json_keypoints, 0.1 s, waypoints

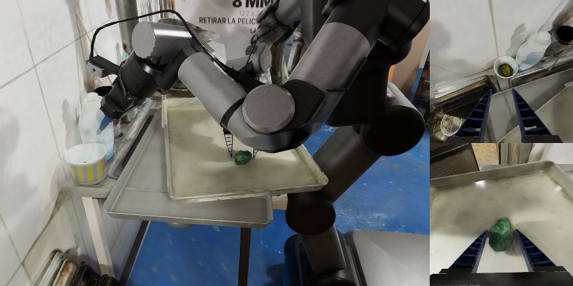R 214 21 200, -2 68 -74, 100 4 1, 62. L 533 185 367, 65 -17 -74, -26 -97 0, 43. Camera 190 879 748, 11 -85 -51, -99 -12 0
{"right": {"points": [217.3, -60.2, 288.5, 173.3, 19.3, 199.9, 255.4, 22.8, 200.4]}, "left": {"points": [455.4, 205.2, 456.5, 524.8, 154.4, 367.1, 541.1, 215.2, 367.3]}}

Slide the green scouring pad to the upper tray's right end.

{"right": {"points": [216.8, -62.5, 287.4, 189.4, 16.5, 198.2, 236.2, 18.9, 198.3]}, "left": {"points": [456.2, 206.1, 457.8, 525.0, 155.1, 368.0, 541.3, 216.0, 368.0]}}
